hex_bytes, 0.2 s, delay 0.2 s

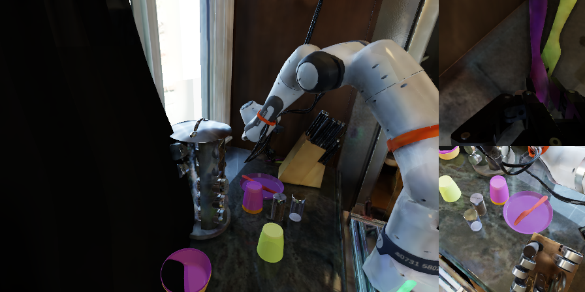R 286 510 1015, 47 87 17, 34 0 -94, 21. Camera 532, 1 40 92, 100 -1 0

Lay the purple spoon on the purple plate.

81B818716800800800FFE
